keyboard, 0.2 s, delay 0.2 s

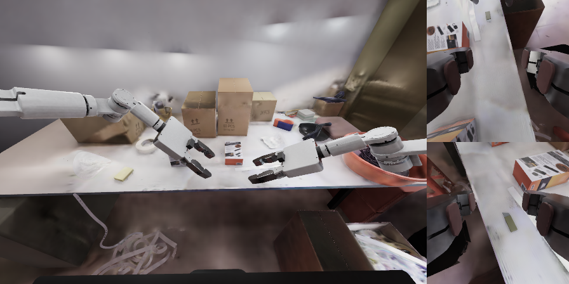R 190 561 477, -69 67 28, 40 2 92, 101. L -30 523 485, 64 77 -1, -16 13 -98, 102. Base. Camera 638, -1 62 79, 100 2 0

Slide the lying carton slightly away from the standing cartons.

B 7 -7 0.4
